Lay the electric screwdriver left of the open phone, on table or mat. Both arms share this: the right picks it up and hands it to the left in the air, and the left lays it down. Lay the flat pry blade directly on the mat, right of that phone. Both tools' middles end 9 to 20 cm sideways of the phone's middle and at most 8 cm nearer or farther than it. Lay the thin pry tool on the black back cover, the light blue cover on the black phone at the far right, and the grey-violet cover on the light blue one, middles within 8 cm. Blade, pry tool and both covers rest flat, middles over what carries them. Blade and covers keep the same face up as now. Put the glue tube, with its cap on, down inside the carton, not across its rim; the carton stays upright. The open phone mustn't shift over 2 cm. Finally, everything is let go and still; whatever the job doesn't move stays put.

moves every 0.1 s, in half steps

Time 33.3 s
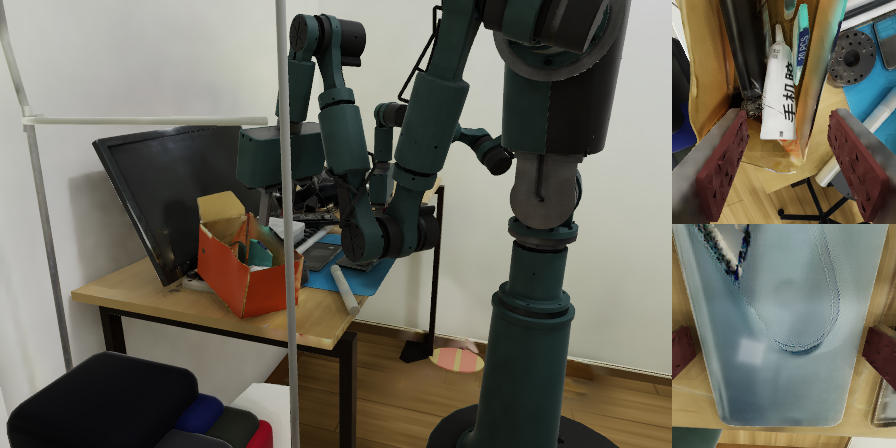C517 R529595549500600500524500597085e597545567 L475557435480596518565500576038e514554405

hold
hold
hold
R500500500500502500480
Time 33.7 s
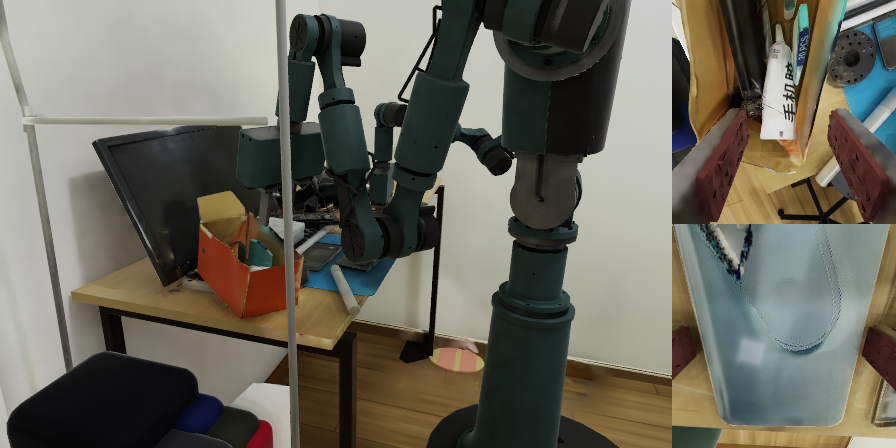C517 R529595549500600500523500597081e597545567 L475557435480596518565500576038e514554405

R500498500500500500480
R500498500500500500489
R500500500500500500490
R500500500500500500490
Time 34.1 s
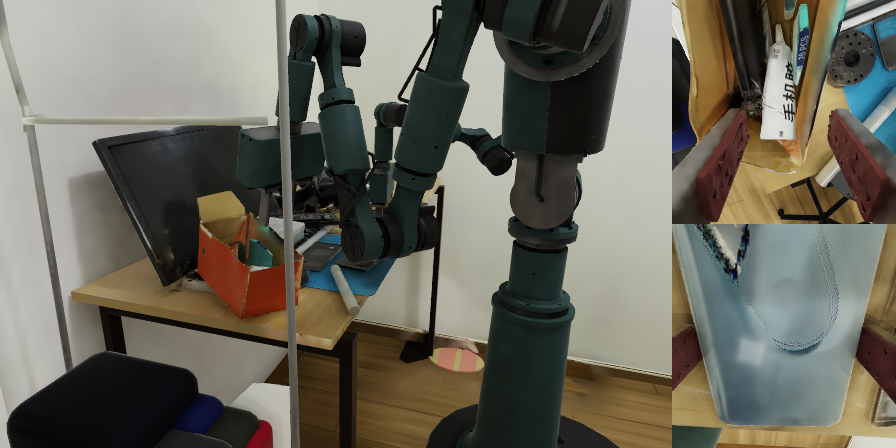C517 R529595549500600500523500597077e597545567 L475557435480596518565500576038e514554405

hold
R500480500
R501462502
R524456530500512500490
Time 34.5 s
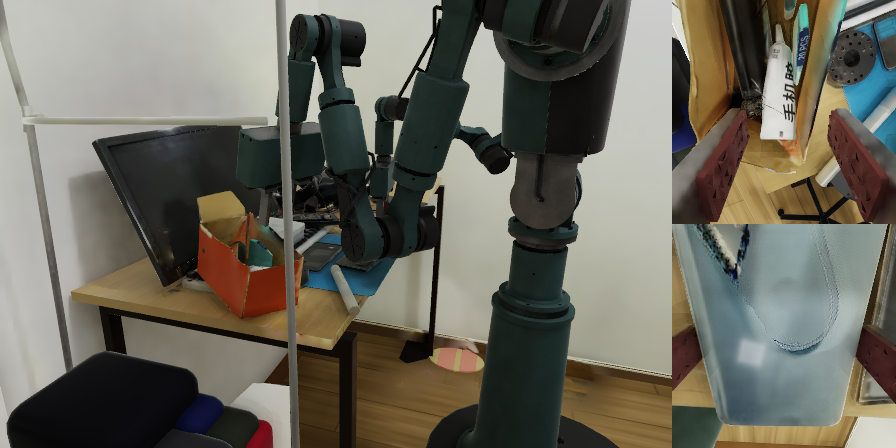C517 R530590551500600500525500597077e597545569 L475557435480596518565500576038e514554405

R546456557500524500490
R563476580500532500490
R574496592500538500490
R579502596502540499490
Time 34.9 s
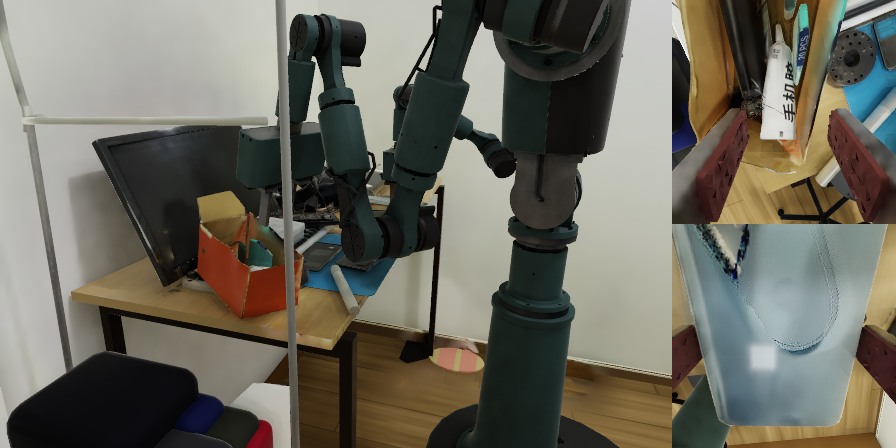C517 R544585568500600500549500587077e607550576 L475557435480596518565500576038e514554405

R578500594500538500490
R571502591500536500490
R568504588500538500490
R532516569500524500490e536510514
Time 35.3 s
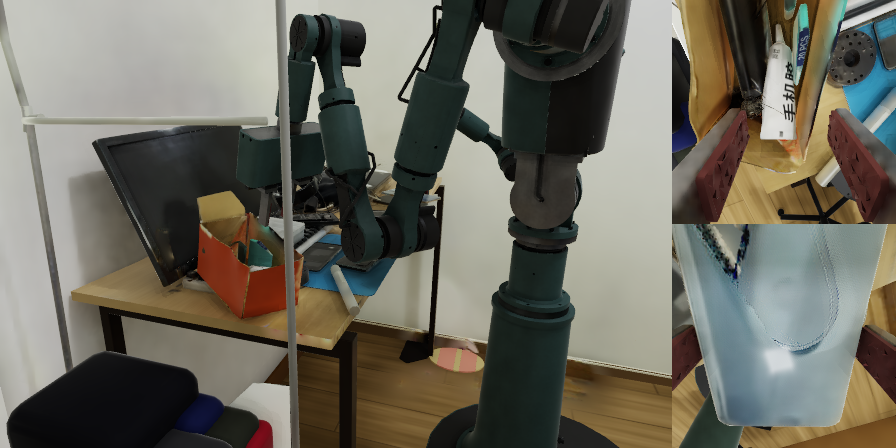C517 R558586587500600500571500571077e619554583 L475557435480596518565500576038e514554405

R498528554502508499490e512500509
R492526527
R496522509
R497512504
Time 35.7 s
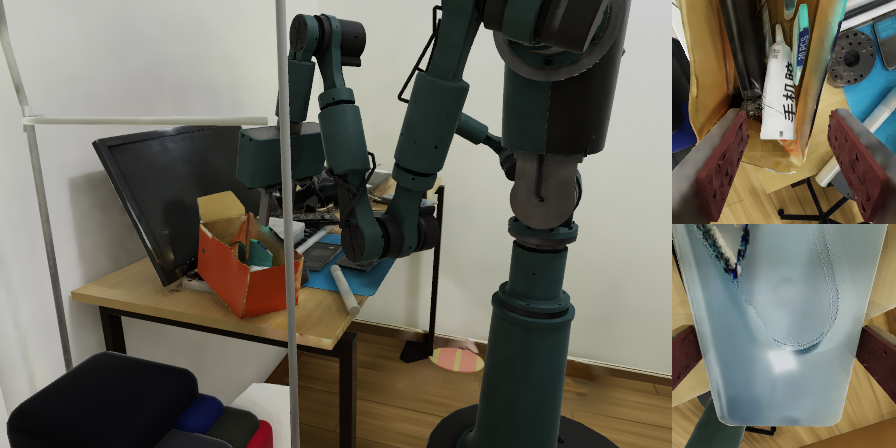C517 R557591593500600500573500569077e621554585 L475557435480596518565500576038e514554405

hold
hold
hold
R500500500500500500514
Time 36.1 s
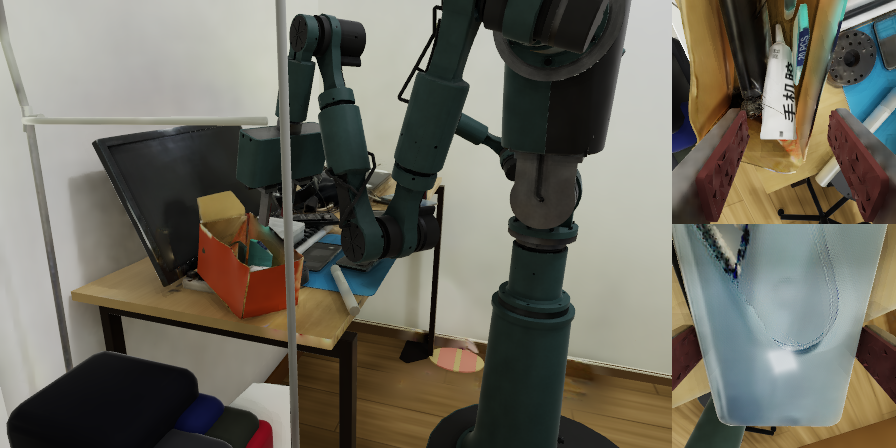C517 R557591593500600500573500569079e621554585 L475557435480596518565500576038e514554405

R500500500500500500510
hold
hold
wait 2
R499482498
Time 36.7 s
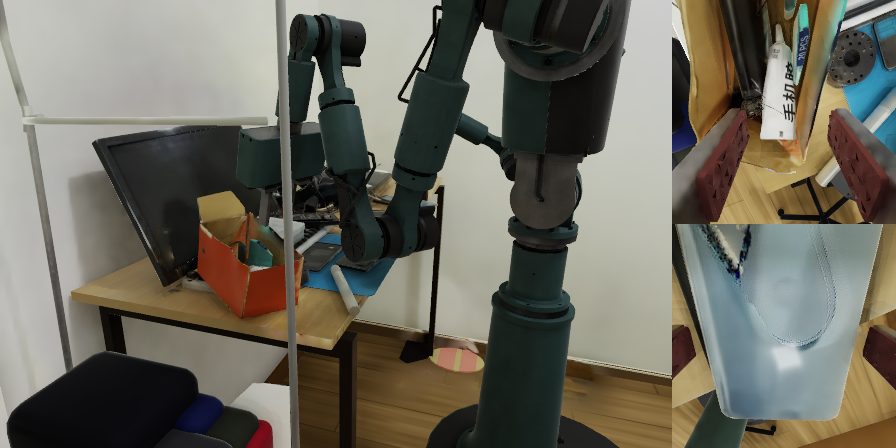C517 R557591593500600501572499569086e620554585 L475557435480596518565500576038e514554405

R497466499
R464470477498480501500
R433480455498460501500
R415490442501452502500
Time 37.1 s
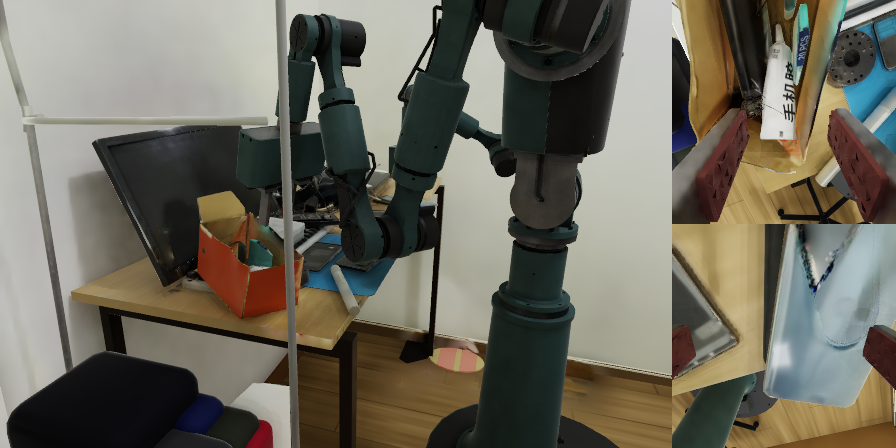C517 R548586586500600500557500582086e612550584 L475557435480596518565500576038e514554405

R408500437501448502500
R413504439500450500500
R419506445500452500500
R448514465500470500500
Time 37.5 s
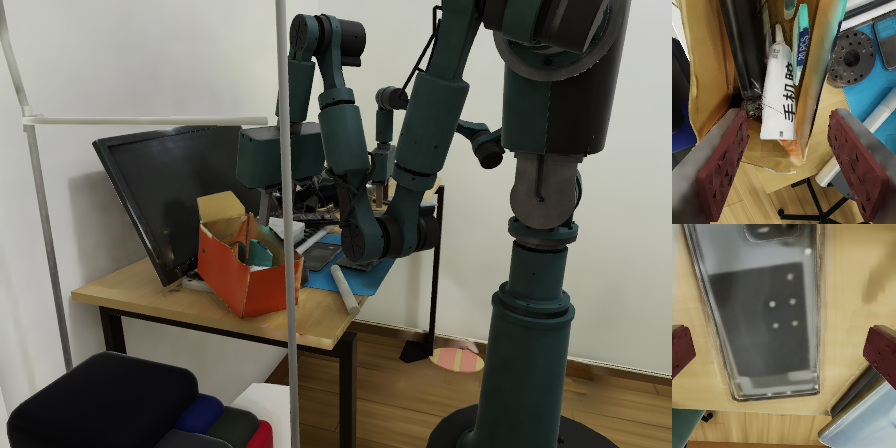C517 R530587574499600500524500597086e599543581 L475557435480596518565500576038e514554405

R477522483500492500500
R492514493
R497504499
hold
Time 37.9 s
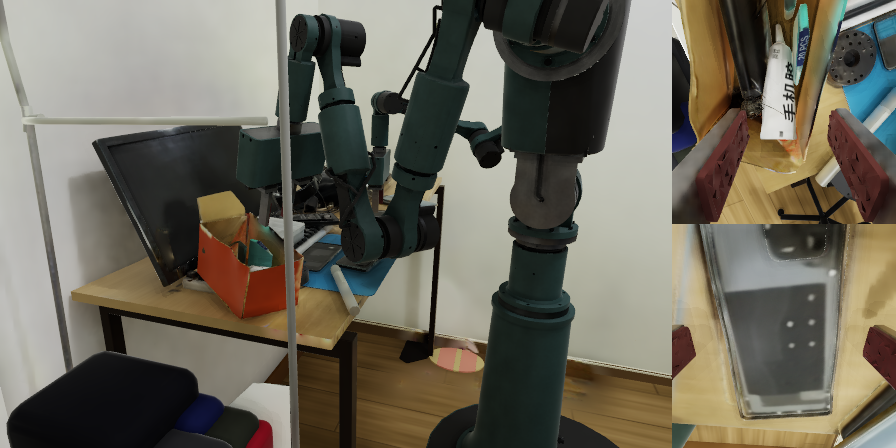C517 R528590573500600500522500598086e597542579 L475557435480596518565500576038e514554405

hold
R499512498
R499522498
R500526500
R500526500500498500500
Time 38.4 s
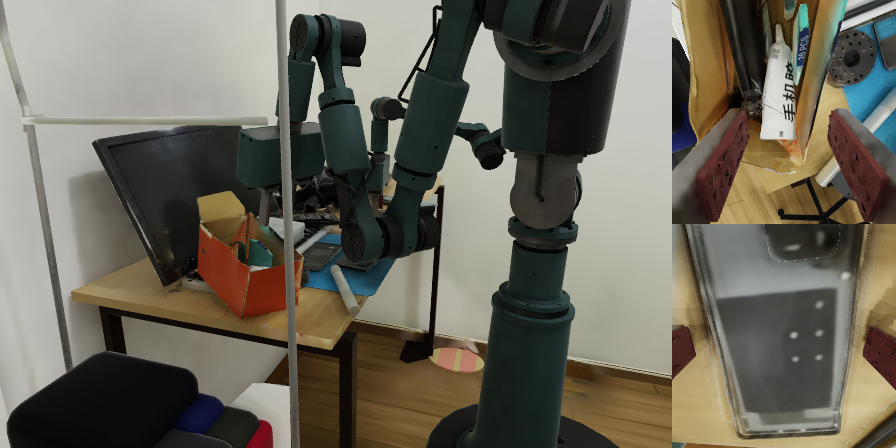C517 R528594572499600500521500598086e598543579 L475557435480596518565500576038e514554405

R500514500500498500476e503496514
R500504500500500500476e502494515
R500500500500500500489
R500500500500500500489
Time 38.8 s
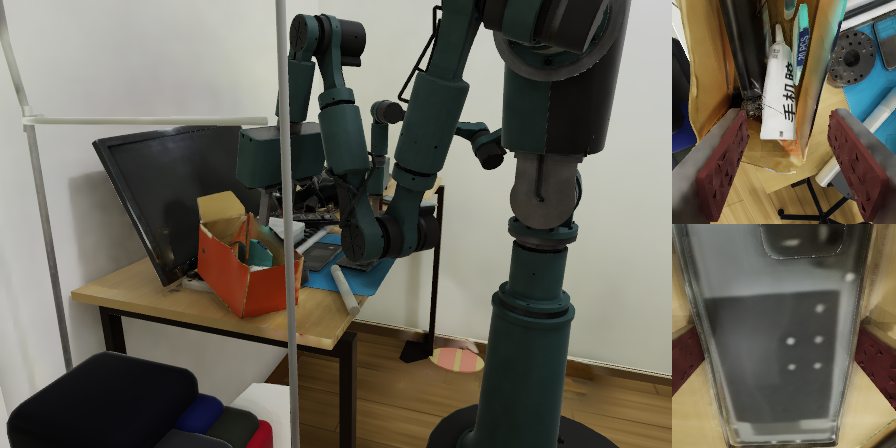C517 R528595572500600500521500598073e599542581 L475557435480596518565500576038e514554405

R500500500500500500489
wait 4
R500482500
R500464500
R524450519500516500490
R551444538500530500490
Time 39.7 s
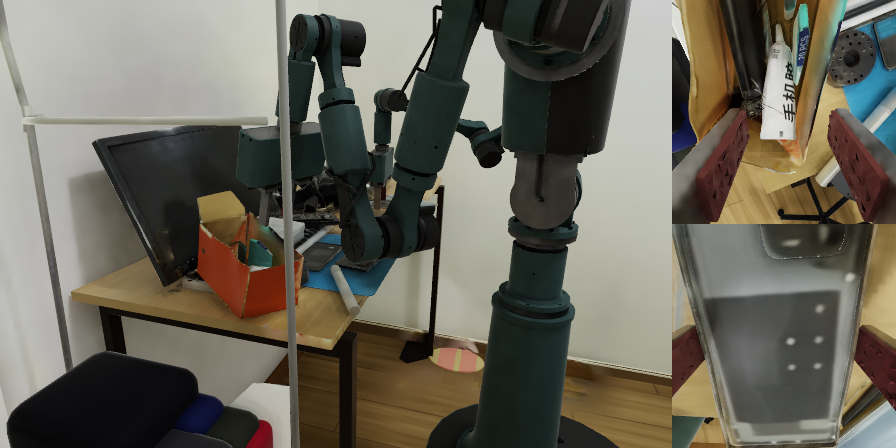C517 R531587575499600500529500596073e600543583 L475557435480596518565500576038e514554405

R575470557500544500490
R592494566500554500490
R594502569500554500490
R588504568500554500490
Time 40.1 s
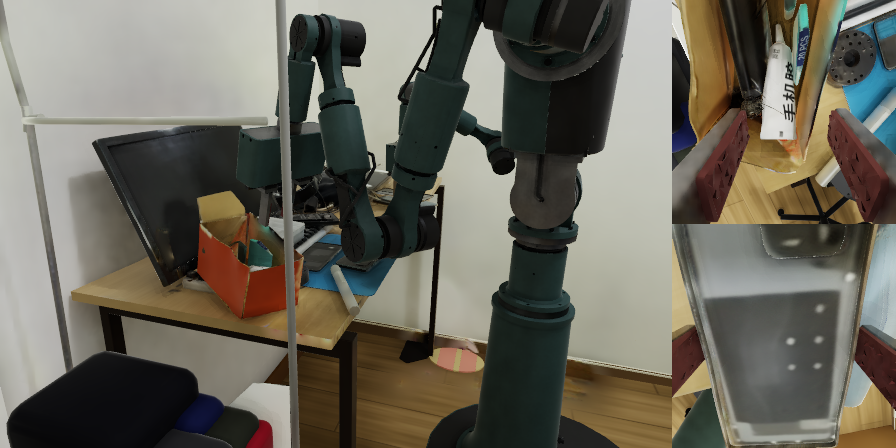C517 R550584589499600500564501577073e613549587 L475557435480596518565500576038e514554405

R546516557500534500490
R505528545500512500490
R494526526
R496522509
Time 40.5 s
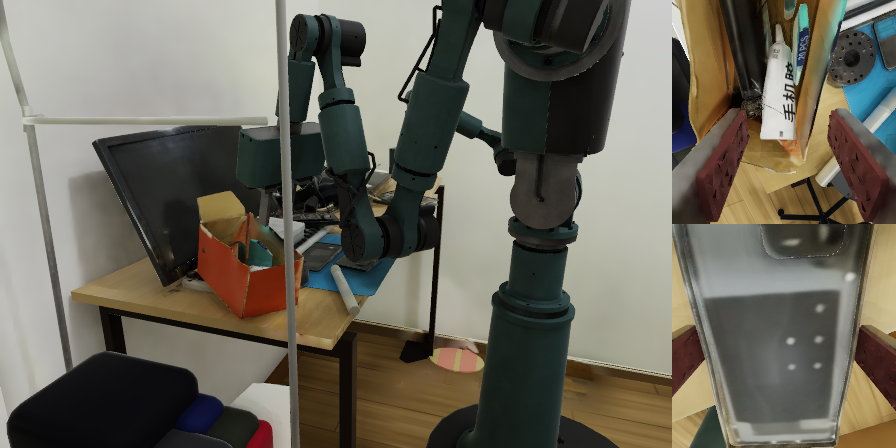C517 R553589597499600500572501569073e618550590 L475557435480596518565500576038e514554405

R499512503
hold
hold
hold
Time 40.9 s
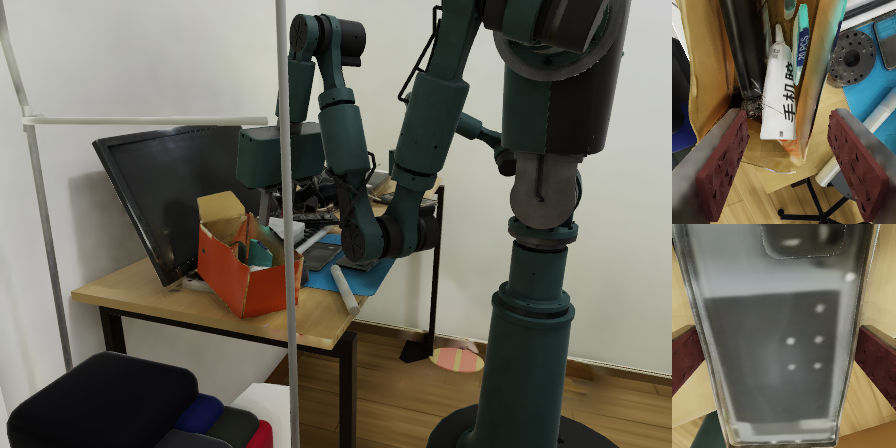C517 R553590597499600500572501569073e619551590 L475557435480596518565500576038e514554405

R500500500500500500514
R500500500500500500513
R500500500500500500505
hold
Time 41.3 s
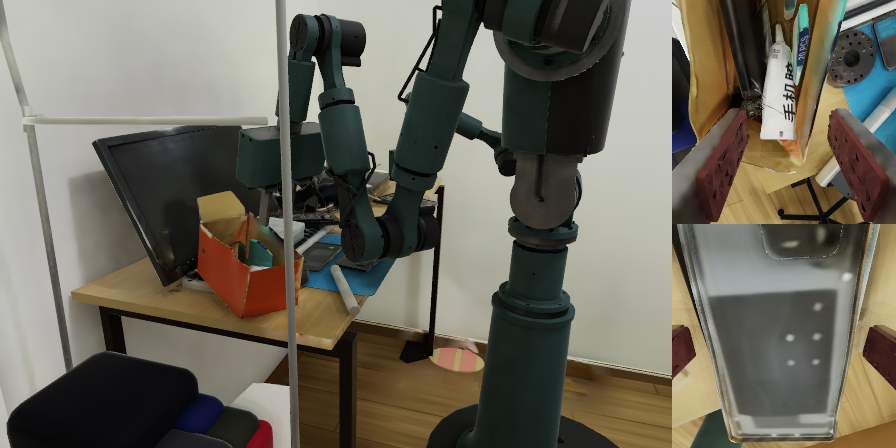C517 R553590597499600500572501569086e618550590 L475557435480596518565500576038e514554405

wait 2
R499482498
R497464499
R468460476497518499488
R440462454496534497488
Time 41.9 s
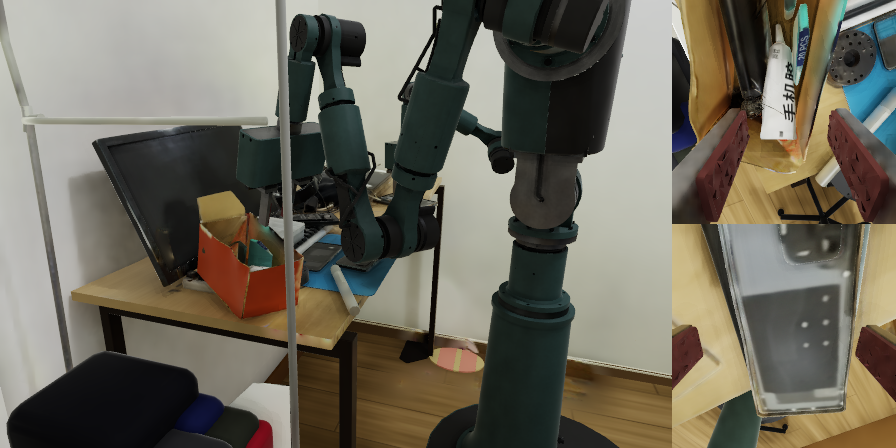C517 R548584594500600499579500561076e612548588 L475557435480596518565500576038e514554405

R419478437494542497479
R410494429492548498482
R406498426492548498477
R406498426493548495482
